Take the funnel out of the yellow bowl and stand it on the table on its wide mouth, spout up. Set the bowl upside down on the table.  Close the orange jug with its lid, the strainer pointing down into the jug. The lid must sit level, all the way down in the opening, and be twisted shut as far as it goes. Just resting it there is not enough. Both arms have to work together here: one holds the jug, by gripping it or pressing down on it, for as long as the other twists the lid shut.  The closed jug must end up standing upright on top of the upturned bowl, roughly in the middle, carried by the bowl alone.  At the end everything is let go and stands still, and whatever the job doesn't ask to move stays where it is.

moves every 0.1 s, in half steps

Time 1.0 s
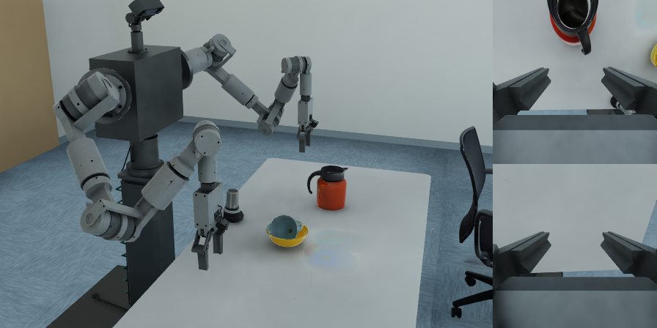C520 R479688574502600499463500407075e428652557 L563687799502600498468499405075e534656839

L498506488497508499500
L488514473495516498500
L480528441488534496492e486504526
L475538415482550492492e479510529
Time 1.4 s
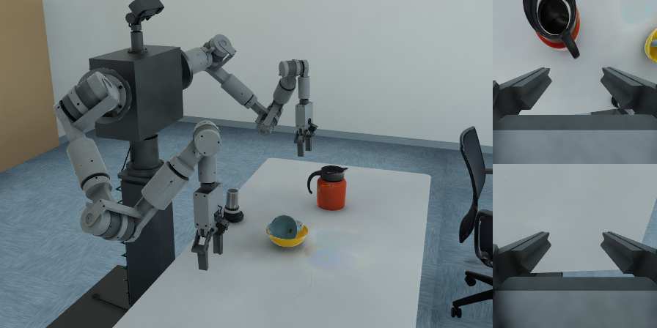C520 R479688574502600498463499407075e428652557 L562690791504600492451495413070e532657842

L467550399479560489488
L463558382477568489494
L460558376477570489489
L460556376474570488493
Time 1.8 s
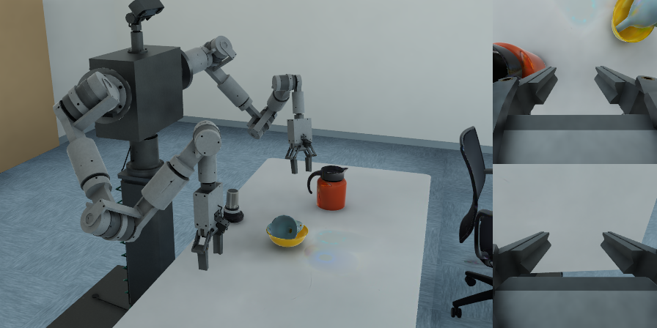C520 R479688574502600498463499407075e428652557 L557701766505596472414490450056e526661843

L460558376474570488490
L459558377474570488494
L458556375475570490494
L458554375475570490500
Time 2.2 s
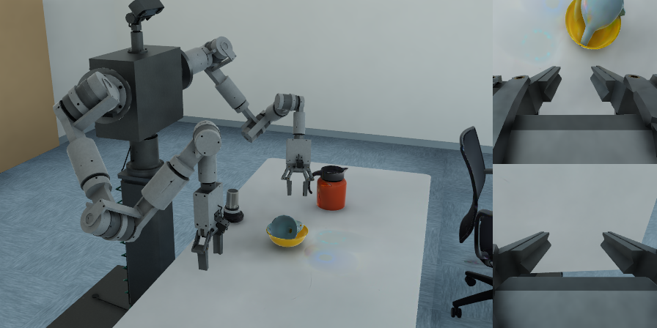C520 R479688574502600498463499407075e428652557 L551714741494590456400495503047e523665840

L462546386478562491500
L465540400480554492500
L474524431485536495500
L480512456491520499500
